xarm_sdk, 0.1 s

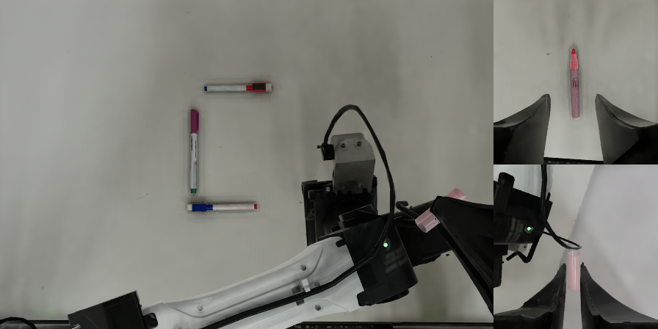R 182 -163 395, 31 83 -47, 41 33 85, 12. L 205 -136 67, 46 6 -89, 11 -99 0, 44. Camera 163 -14 736, 18 0 -98, 1 -100 0
right.set_servo_cartesian([181.6, -163.4, 394.8, 118.9, -13.9, 151.8])
right.set_gripper_position(118)
left.set_servo_cartesian([205.3, -136.0, 67.4, -179.8, -27.7, 6.3])
left.set_gripper_position(446)

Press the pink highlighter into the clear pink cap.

right.set_servo_cartesian([181.7, -163.4, 394.8, 118.9, -13.8, 151.8])
right.set_gripper_position(0)
left.set_servo_cartesian([202.8, -136.9, 61.5, -179.7, -27.7, 6.8])
left.set_gripper_position(320)
